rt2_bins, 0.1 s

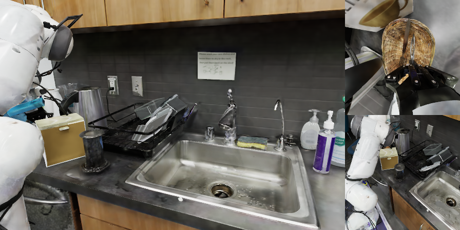R 400 533 47, 21 -12 -97, -72 65 -24, 9. Camera -115 -497 422, 81 51 -29, 53 -85 -2

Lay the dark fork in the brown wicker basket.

0 128 128 128 128 128 128 255
